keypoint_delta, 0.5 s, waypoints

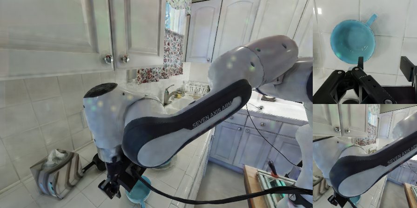R -91 404 302, 6 99 14, -49 15 -86, 60. Camera 529, 1 34 94, 100 -4 0

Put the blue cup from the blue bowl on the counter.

R510500498505501491509499499
